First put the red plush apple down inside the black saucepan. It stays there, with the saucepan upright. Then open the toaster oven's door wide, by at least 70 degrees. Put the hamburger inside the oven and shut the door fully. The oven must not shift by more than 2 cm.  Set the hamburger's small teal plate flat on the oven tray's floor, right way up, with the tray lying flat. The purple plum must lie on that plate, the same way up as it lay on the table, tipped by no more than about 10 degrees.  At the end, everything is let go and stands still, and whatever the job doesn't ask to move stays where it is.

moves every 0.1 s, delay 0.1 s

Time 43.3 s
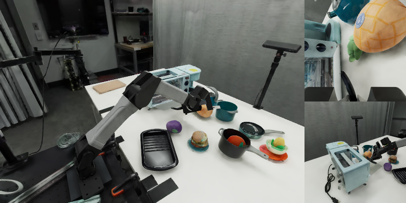C528 R544626453511551585517583447014

R493495506514483507500
R493492505511484505500
R494487502508487502514
R497485498506490500511
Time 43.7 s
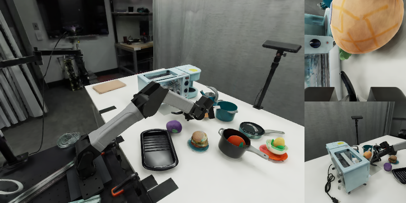C528 R544631453499546589514588454018

R500481494504492498506
R504479494504494495500
R508479495504495494500
R510478495505496494500
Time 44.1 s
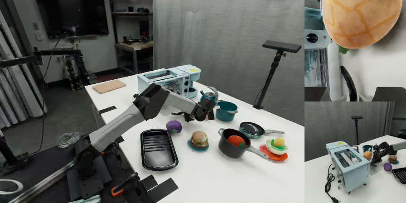C528 R542631451493548588513587453024

R512476495506497493500
R513476495506498493500
R513476495506498493500
R514475495506498493500
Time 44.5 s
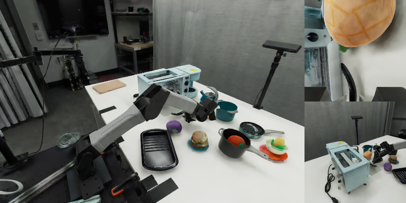C528 R543631448492548587513587453024

R513475498506498493500
R512475501506498492500
R510477503506498492500
R510478503506498493500
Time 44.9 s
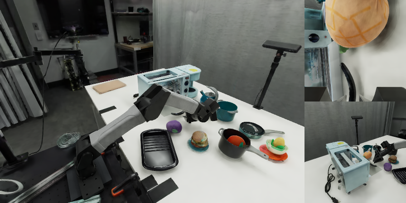C528 R544630447492548588513588454024

R509478503506498493500
R509478503506498493500
R509481503505498493500
R509484502504499494500
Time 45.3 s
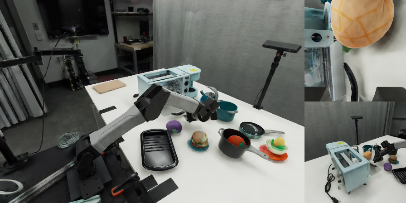C528 R544627447492545589515589456024

R507489501503499495500
R503495500
R501498501
hold
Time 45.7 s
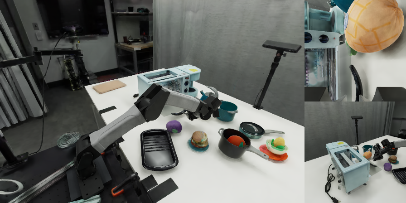C528 R546625447493544590518589458024

hold
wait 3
R503486495
R505473489
R505462477499501492500
